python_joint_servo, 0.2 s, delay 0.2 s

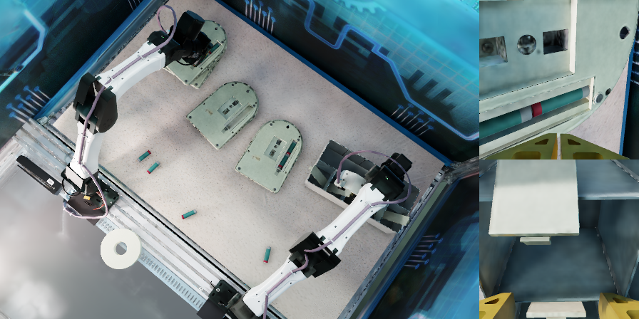R joints -8 145 145 -88 10 -105, 483 -404 93, 3 -16 -99, 99 12 1, 42. L joints -2 128 108 -36 3 -86, 568 272 108, 57 -6 -82, 82 -10 57, 0. Camera 138 -195 1281, 17 13 -98, 62 -79 0
right.servo_j([-0.143, 2.524, 2.532, -1.531, 0.166, -1.834])
right.gripper.move(0.042)
left.servo_j([-0.040, 2.225, 1.885, -0.630, 0.047, -1.508])
left.gripper.move(0.000)

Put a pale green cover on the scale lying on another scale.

right.servo_j([-0.142, 2.523, 2.539, -1.537, 0.160, -1.836])
right.gripper.move(0.043)
